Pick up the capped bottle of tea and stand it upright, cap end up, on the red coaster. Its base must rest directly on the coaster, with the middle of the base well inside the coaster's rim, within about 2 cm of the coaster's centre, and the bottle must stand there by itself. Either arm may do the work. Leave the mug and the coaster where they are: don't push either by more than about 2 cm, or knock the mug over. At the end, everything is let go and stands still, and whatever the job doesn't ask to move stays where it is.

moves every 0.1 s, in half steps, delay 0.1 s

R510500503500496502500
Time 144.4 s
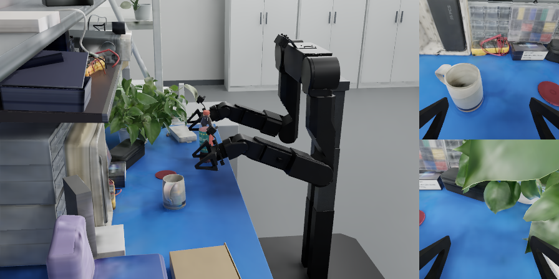C520 R476664754408539491489499599099e591673777 L484660640406534490489498599100e601673641

R523498508498494502500 L498494498
R555500517500488504500 L498494498
R578490521499482508500 L498494498
R599486515501476510500 L498494498
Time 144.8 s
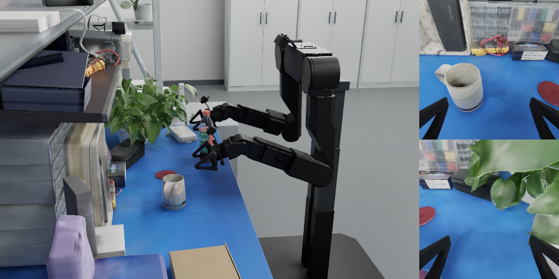C520 R482664753408535481480501598099e597671782 L484660640406534490489498599100e601673641

R604478501501472514500 L498496498
R600478481499470514500 L498498500
R589482466497470512500
R560486455495470512500
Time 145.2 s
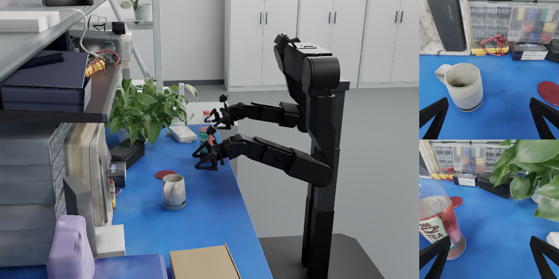C520 R501661751412526461459501591099e615663795 L484660640406534490489498599100e601673641

R539492449495470512500
R516500459495478508500
R503512472498486502500
R495512489
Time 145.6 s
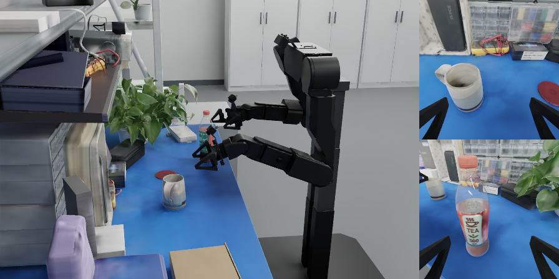C520 R508659742419517444444500583099e618659799 L484660640406534490489498599100e601673641

R496506498
R500504500
R500504500
R500504500
R500504500
R500504500
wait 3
R495504491
R491506483
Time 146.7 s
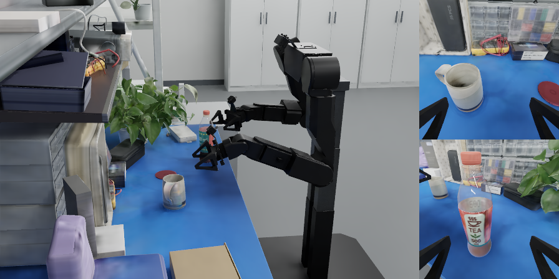C520 R508660741420517443442499581099e616660799 L484660640406534490489498599100e601673641

R478510460
R469514443
R456514430494500499500
R448516433
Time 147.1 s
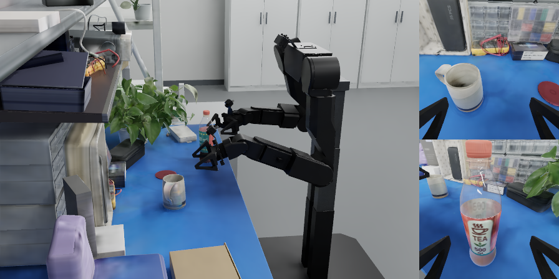C520 R503663733420518443442498581099e611664794 L484660640406534490489498599100e601673641

R451512447
R461510460
R474510478
R478506482
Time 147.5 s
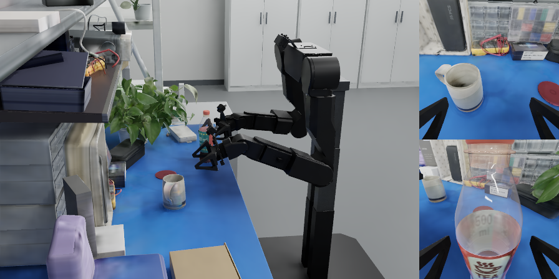C520 R495665725420517443442499581099e602669787 L484660640406534490489498599100e601673641

R487502489498500500460
R495500491498500500460
R500498496498502500460
R500496496498502500475
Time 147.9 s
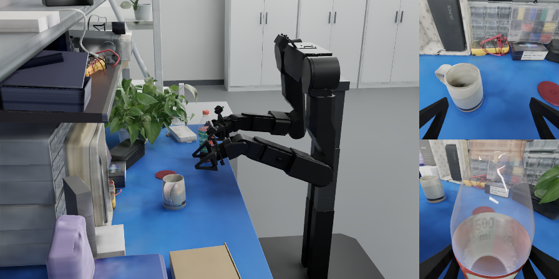C520 R493666723420518442441499581063e600670785 L484660640406534490489498599100e601673641

R500496496498502500478
R500496496498500500478
R500496496498500500478
R500488498
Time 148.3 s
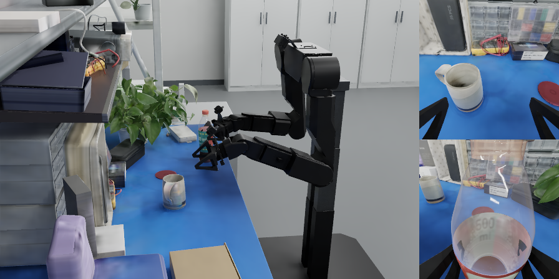C520 R493666723420518443442500582062e600670785 L484660640406534490489498599100e601673641

R500478496
R497462494
R489442493
R481434488497500508490
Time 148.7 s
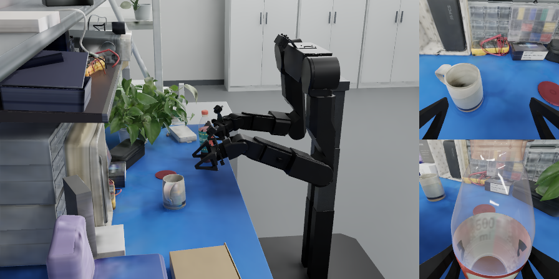C520 R493665722421522443442501582062e599670784 L484660640406534490489498599100e601673641

R477432484497500510490
R489456487497498508490
R497470492495498508490
R500482498
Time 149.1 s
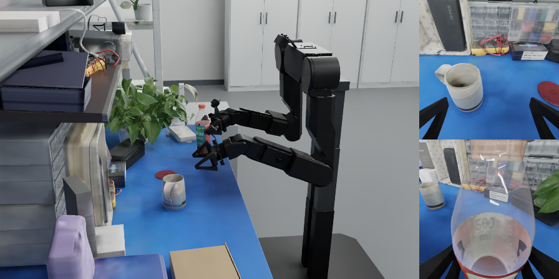C520 R489658720420520444442500582062e594672781 L484660640406534490489498599100e601673641

R502482498
R502484498
R502484498
R500486498
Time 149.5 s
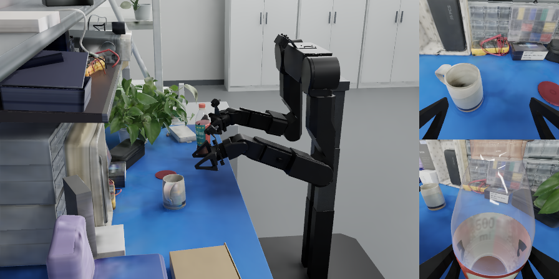C520 R490657720420519443442500582062e594672781 L484660640406534490489498599100e601673641

R500490500
R500494500
R500496500
hold
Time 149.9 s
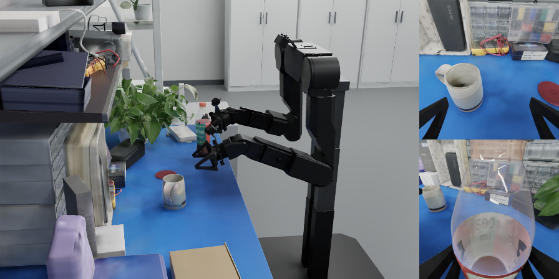C520 R490656720420518443442500581062e594672781 L484660640406534490489498599100e601673641

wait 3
R491494493
R481490486
R455486464
R435492444500498498490
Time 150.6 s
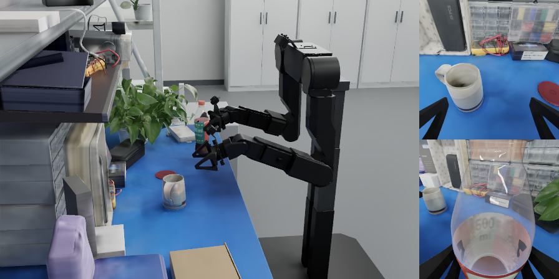C520 R487653718420517443442499581062e590672780 L484660640406534490489498599100e601673641

R413504424
R403514421500498496490
R399526415501496494490
R399534415501496492490
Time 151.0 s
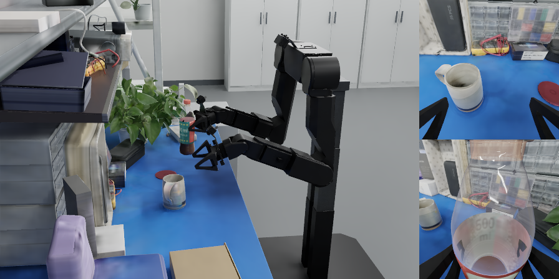C520 R471650704420515441440498580062e571672769 L484660640406534490489498599100e601673641

R405550421501496492490
R414562426503496492490e415470466
R448580453505498488490e447480489
R478584478505498490490
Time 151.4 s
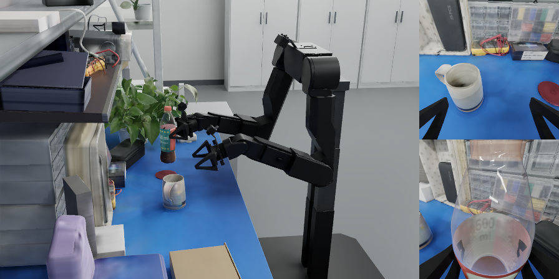C520 R453653690422514439439499579062e554668761 L484660640406534490489498599100e601673641

R496570498503500492490
R500560502503502490490
R502546504503502494490
R504542502e499498516
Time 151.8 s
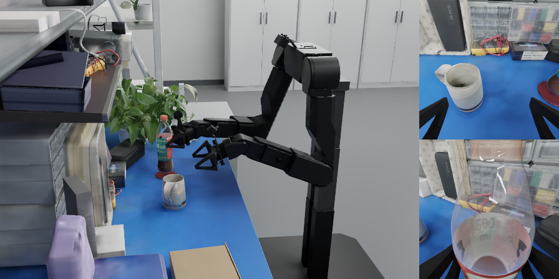C520 R451661688422515439438500579062e551667760 L484660640406534490489498599100e601673641

R506540503505500494490e499498516
R506536505507498495490
R499524508503502494490
R499522508
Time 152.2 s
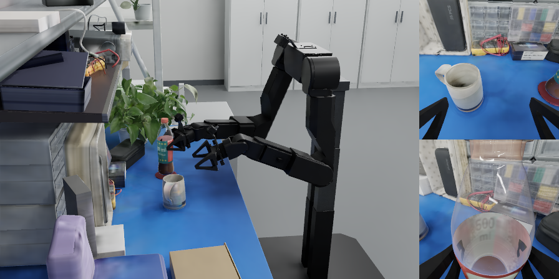C520 R452663687423516439438499578062e551667762 L484660640406534490489498599100e601673641

R499520508
R499520506
R502518504
R502514502
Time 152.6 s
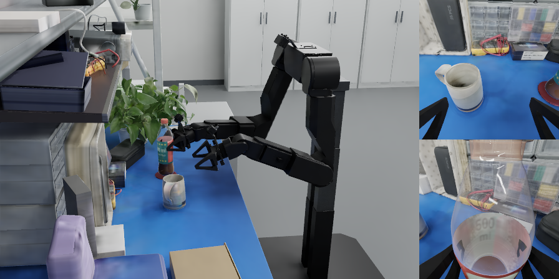C520 R452664687423517439438500578062e551667762 L484660640406534490489498599100e601673641

R502508502
R500506502
R500506502
R500506502
R500506502
R500506502
R500506502
R500506502
R500506502
R500504502
R500504502
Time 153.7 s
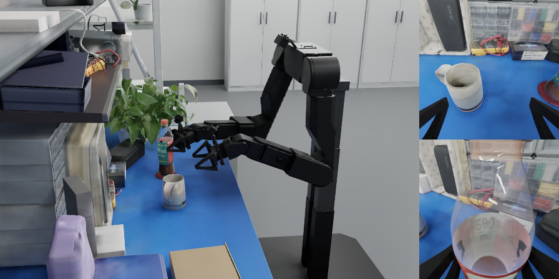C520 R452665687423517439438500578062e551667762 L484660640406534490489498599100e601673641

R500504502
R500504502
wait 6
R500504502500500500539
R500502500500500500539
R500500500502500500531
R500482496500498504511
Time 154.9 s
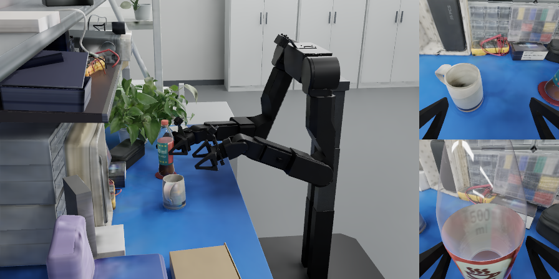C520 R452668688423519440439501579093e552667762 L484660640406534490489498599100e601673641

R499478494499498506500
R498480496
R498482496
R504482502
R511486509
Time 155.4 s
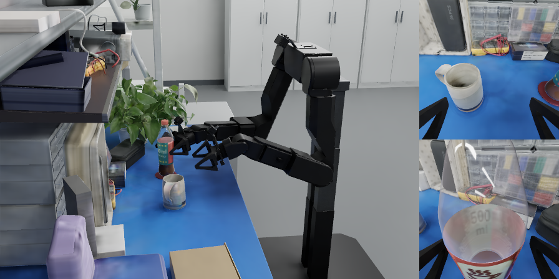C520 R452667688422518440439500579098e552667763 L484660640406534490489498599100e601673641

R532486525
R549490535
R566486544
R570472553
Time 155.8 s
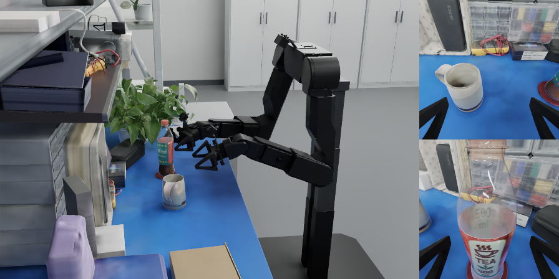C520 R458664693423519439438499578098e557669767 L484660640406534490489498599100e601673641

R564460550
R554462543
R536470527
R524480518
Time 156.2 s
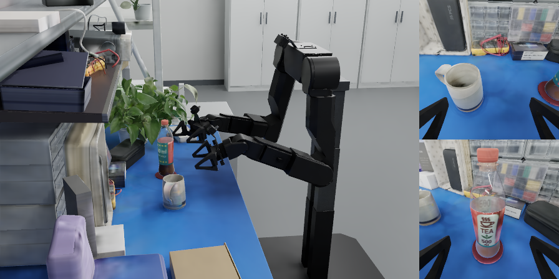C520 R469659701423518439438499579098e567671774 L484660640406534490489498599100e601673641

R513492509
R508500505
R504506504
R504506502
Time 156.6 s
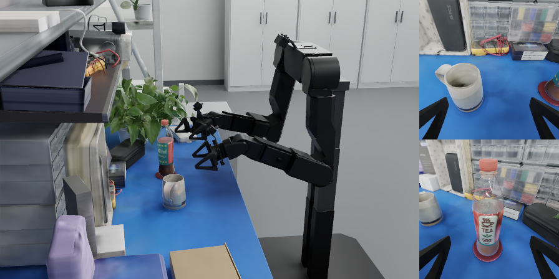C520 R471656703422517439438499579098e569671775 L484660640406534490489498599100e601673641

R504506502
R504506502
R502504502
hold
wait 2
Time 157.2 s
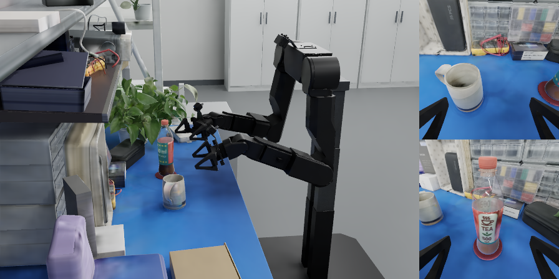C520 R471657703422517439438499579098e569671775 L484660640406534490489498599100e601673641

hold
hold
hold
hold
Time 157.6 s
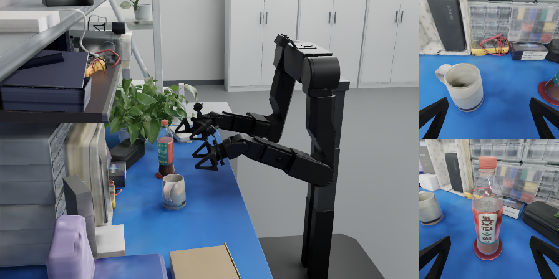C520 R471657703422517439438499579098e569671775 L484660640406534490489498599100e601673641

hold
hold
hold
hold
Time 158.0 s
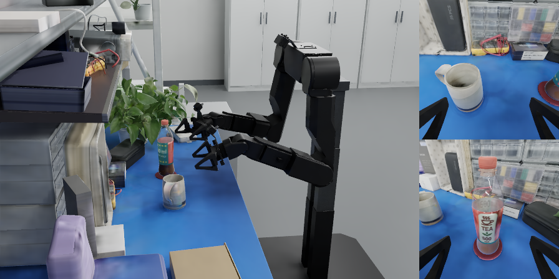C520 R471657703422517439438499579098e569671775 L484660640406534490489498599100e601673641

hold
hold
hold
hold
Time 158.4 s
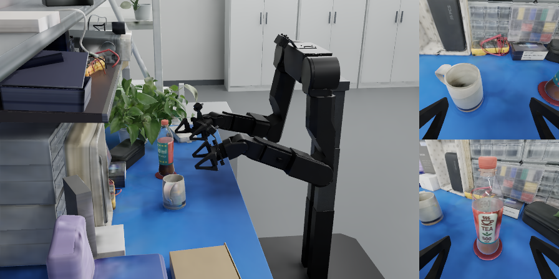C520 R471657703422517439438499579098e569671775 L484660640406534490489498599100e601673641

done
